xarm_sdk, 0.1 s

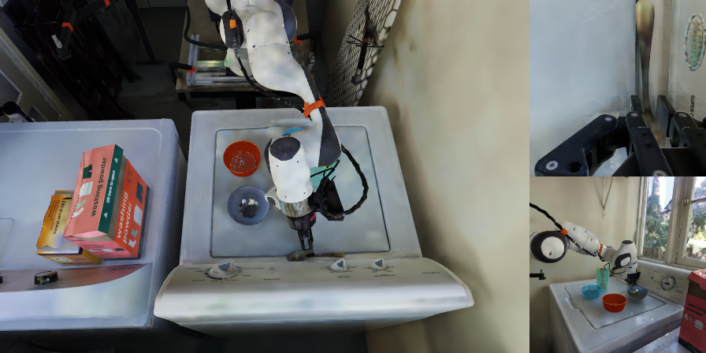R 879 193 34, 43 23 -87, 90 0 44, 21. Camera 1128 66 958, -46 1 -89, 2 100 0
arm.set_servo_cartesian([878.5, 192.9, 34.4, 153.4, -12.0, 95.8])
arm.set_gripper_position(205)

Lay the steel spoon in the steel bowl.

arm.set_servo_cartesian([883.2, 195.6, 27.7, 153.6, -11.9, 95.8])
arm.set_gripper_position(202)
